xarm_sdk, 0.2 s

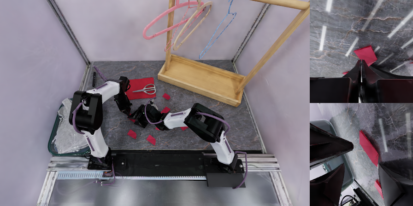R 252 189 34, 42 71 -57, -26 -50 -82, 58. L 290 228 36, -3 0 -100, 48 -88 -2, 0. Camera -99 27 857, 49 4 -87, 3 -100 -3
right.set_servo_cartesian([251.9, 188.9, 34.0, -124.6, -1.5, -29.5])
right.set_gripper_position(581)
left.set_servo_cartesian([290.3, 227.9, 36.2, -178.9, 1.4, 28.6])
left.set_gripper_position(0)

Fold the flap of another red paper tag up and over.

right.set_servo_cartesian([254.1, 192.3, 25.3, -125.7, -1.9, -29.2])
right.set_gripper_position(587)
left.set_servo_cartesian([294.9, 227.1, 33.1, -179.8, 0.6, 28.6])
